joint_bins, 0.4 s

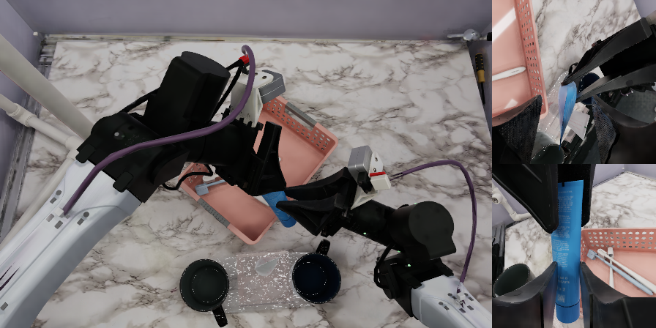R joints 18 79 29 56 -50 21, 290 -64 213, 37 93 7, 90 -33 -28, 23. L joints -34 105 104 -46 34 -16, 318 -31 253, 16 -78 -61, -59 -57 57, 54. Camera 148 0 756, 34 1 -94, 2 -100 0

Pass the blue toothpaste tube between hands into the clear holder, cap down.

129 127 128 126 128 127 0 128 128 129 128 128 128 160
